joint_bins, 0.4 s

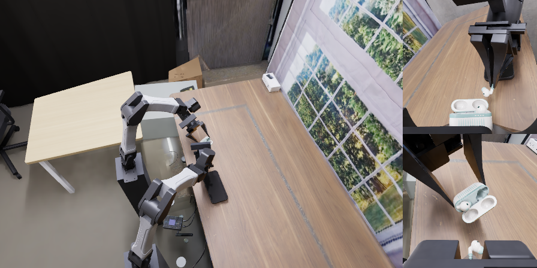R joints 39 119 82 2 -25 -28, 398 135 66, 32 79 -53, 95 -27 17, 3. L joints 18 108 73 -38 67 98, 416 239 100, 39 -84 -38, -88 -23 -41, 57. Camera 191 -502 1197, 16 57 -80, 96 -27 0

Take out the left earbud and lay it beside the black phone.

129 134 126 135 129 128 0 128 128 128 128 128 128 55
